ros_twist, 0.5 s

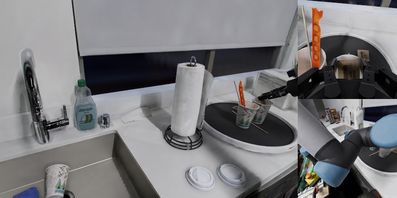R 562 -271 157, 75 27 -61, 34 -94 0, 45. Camera 52 552 472, 84 -36 -41, -38 -92 5

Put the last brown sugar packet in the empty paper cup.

twist: {linear: {x: -0.002, y: 0.001, z: -0.003}, angular: {x: 0.01, y: -0.01, z: 0.00}}
gripper: {position: 0.056}
